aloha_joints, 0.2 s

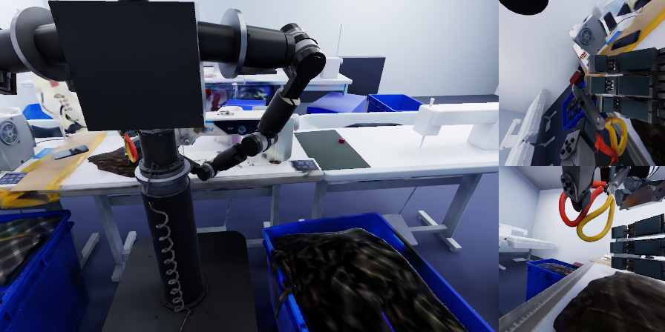R joints 113 -97 -118 -22 -2 -48 83, 228 174 126, -73 69 -2, -61 -63 48, 73, tips -110 -55 137, -130 -138 138, -105 -157 137, -79 -175 129. L joints -150 -80 -22 99 -36 -127 148, 240 216 209, -66 73 -19, 71 52 -47, 7, tips -113 70 127, -99 99 119, -61 98 113, -40 119 108. Camera -812 -185 621, 87 -10 -49, -11 -99 0
[-2.623, -1.389, -0.392, 1.730, -0.634, -2.208, 2.591, 0.06, -0.113, 0.070, 0.127, -0.099, 0.099, 0.119, -0.061, 0.098, 0.113, -0.040, 0.119, 0.108, 1.967, -1.698, -2.055, -0.387, -0.041, -0.829, 1.444, 0.64, -0.110, -0.055, 0.137, -0.130, -0.138, 0.138, -0.105, -0.157, 0.137, -0.079, -0.175, 0.129]

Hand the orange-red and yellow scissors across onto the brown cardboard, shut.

[-2.621, -1.386, -0.392, 1.742, -0.637, -2.216, 2.588, 0.05, -0.112, 0.070, 0.127, -0.099, 0.099, 0.120, -0.061, 0.098, 0.113, -0.040, 0.119, 0.108, 1.967, -1.698, -2.055, -0.387, -0.041, -0.829, 1.444, 0.63, -0.110, -0.056, 0.137, -0.130, -0.138, 0.138, -0.105, -0.157, 0.137, -0.079, -0.175, 0.129]
